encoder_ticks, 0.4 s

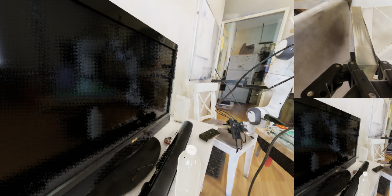R joints -100 75 8 -96 150 127 -90, 652 59 -49, 83 35 -44, 41 17 90, 29. Camera -347 527 403, 94 22 -24, 24 -97 3
915,2901,2135,959,3751,3490,1022,29

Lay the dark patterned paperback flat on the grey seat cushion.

919,2902,2131,962,3746,3505,1026,64
